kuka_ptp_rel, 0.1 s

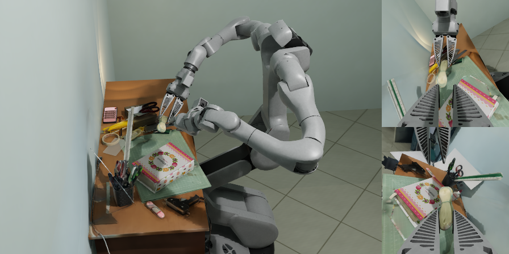R joints -102 -80 5 -143 27 -25 26, 453 -69 193, 50 64 -58, 83 -16 54, 31. L joints 100 70 -14 -138 -19 12 -52, 420 69 238, 34 -74 -58, -82 7 -57, 31. Camera 510 1569 1261, -9 -82 -56, -99 10 0

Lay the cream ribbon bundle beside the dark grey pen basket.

R: PTP_REL {A1 0.66, A2 2.07, A3 -0.05, A4 -0.36, A5 -2.26, A6 0.14, A7 2.86}
R: GRIP(0.0)
L: GRIP(33.2)
